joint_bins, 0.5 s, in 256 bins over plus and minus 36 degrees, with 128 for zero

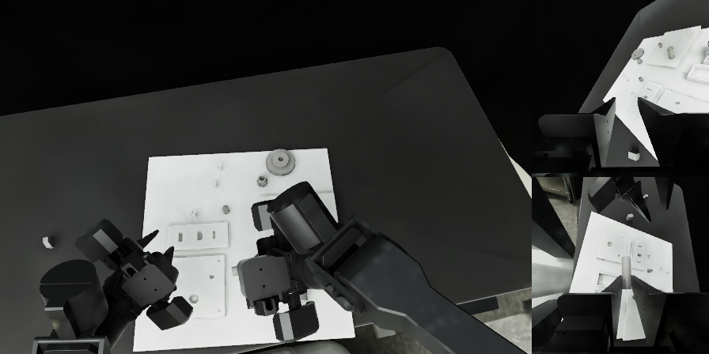R joints 31 88 66 -36 -16 -60, 306 -16 150, 30 50 -82, 94 -1 34, 10. L joints -11 78 38 9 17 53, 374 126 149, 75 -45 -49, -66 -46 -60, 32. Camera 154 7 758, 44 -10 -89, -21 -98 0

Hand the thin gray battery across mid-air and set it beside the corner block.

128 129 128 128 128 129 11 90 91 90 150 141 188 96
